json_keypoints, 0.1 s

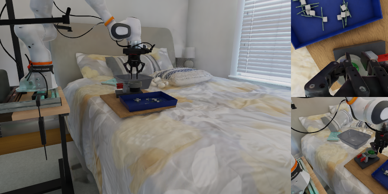R 527 -181 162, -1 -3 -100, -94 34 0, 29. Camera 164 -1309 344, 35 90 -25, 93 -36 0
{"arm": {"points": [527.9, -177.0, 282.1, 550.2, -189.1, 162.3, 504.0, -172.5, 162.1]}}

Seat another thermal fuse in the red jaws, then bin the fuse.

{"arm": {"points": [506.1, -213.5, 273.2, 529.6, -222.3, 153.4, 484.1, -206.1, 153.1]}}
